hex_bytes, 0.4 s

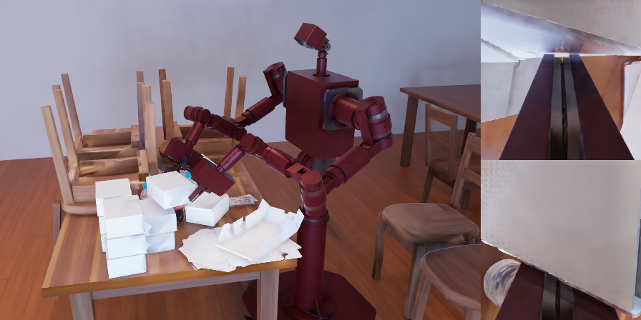R -264 698 1697, -43 75 -50, -67 -64 -38, 0. L -168 702 1537, -69 72 -2, 66 64 40, 0. Camera 903, 0 34 94, 100 0 0

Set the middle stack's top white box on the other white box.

8BE7857917EB79387AFFF7878177957D585C885FFF
